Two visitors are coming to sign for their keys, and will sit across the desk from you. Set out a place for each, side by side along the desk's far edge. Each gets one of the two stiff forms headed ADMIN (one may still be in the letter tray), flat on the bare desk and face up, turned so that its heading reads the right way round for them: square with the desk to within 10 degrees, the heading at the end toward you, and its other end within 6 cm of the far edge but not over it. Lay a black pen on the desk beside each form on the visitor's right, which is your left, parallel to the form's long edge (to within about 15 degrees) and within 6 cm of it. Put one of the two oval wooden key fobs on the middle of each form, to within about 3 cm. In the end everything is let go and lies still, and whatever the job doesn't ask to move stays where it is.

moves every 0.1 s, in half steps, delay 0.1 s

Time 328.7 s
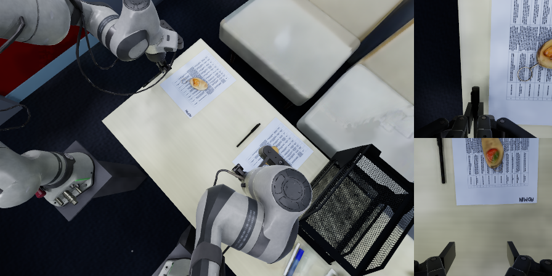C579 R532674241499600500569500428075e491545149 L455704367500600500567500426011e397562299

R482472440 L545500546
R481472439501500498508 L545500546
R481472442 L545498543
R490484463 L528498526
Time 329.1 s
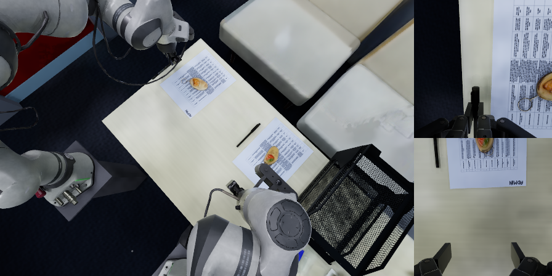C579 R528669228499600501569501428084e487547133 L465704376500600500567500426011e401568304

R494486474 L522502521
R494488474 L520504522
R492484469 L524506528
R495488475 L519504518500502500490
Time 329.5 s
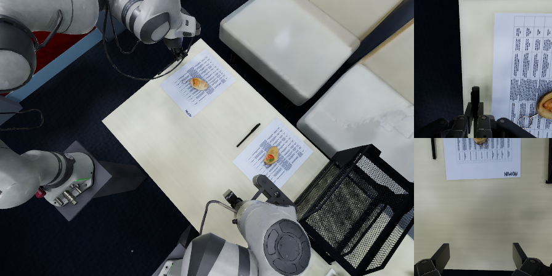C579 R526666223499600500569501428084e485550124 L470706381500600500567500426011e404573307

R499496489 L512504513
L509502511
L509506511
L509506508
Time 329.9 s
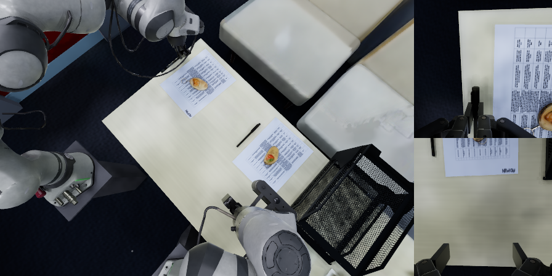C579 R525665222499600500569501428084e483551120 L472707384500600500566500425011e406576309

L508504509
L509502511
L508502509
L505500504
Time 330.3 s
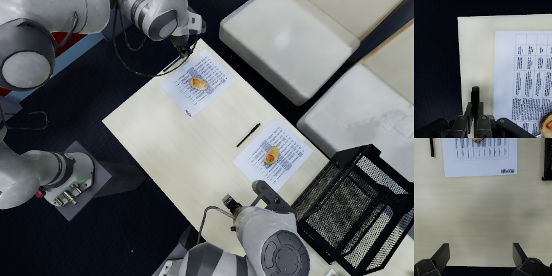C579 R525665222500600500569500428084e483551120 L474708385500600500566500425011e407578310

hold
L497496500
L497496500
hold
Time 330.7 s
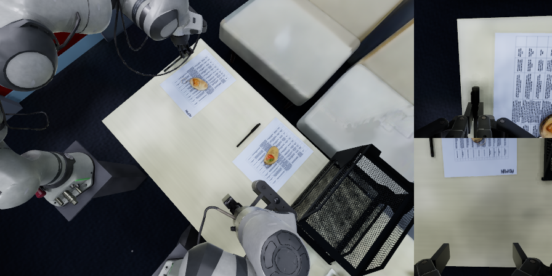C579 R526665222500600500569500428084e483551120 L474708385500600500566500425011e407579310

hold
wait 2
L501514498
L503526497
L503530500
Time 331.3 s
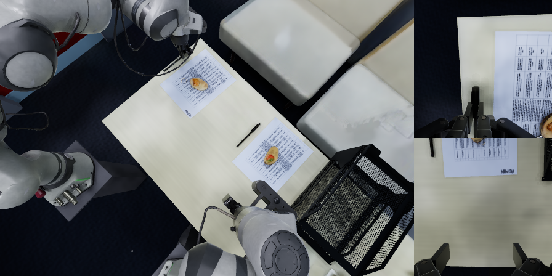C579 R526665222500600500569500428084e483551120 L474709385499600500566500425011e407579310

L503526503
L502510504
L503502503
L503500503500498500516
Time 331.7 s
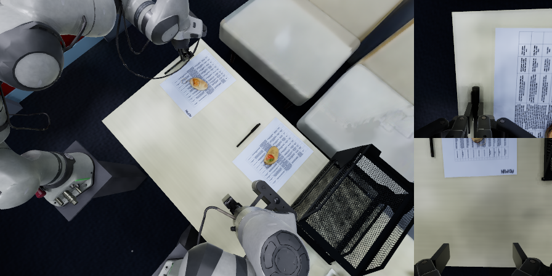C579 R526665222500600500569500428084e483551120 L474713385500600500566500425011e408581312

L502502501500498500516
L502502501500500500516
L502502501500500500507
hold
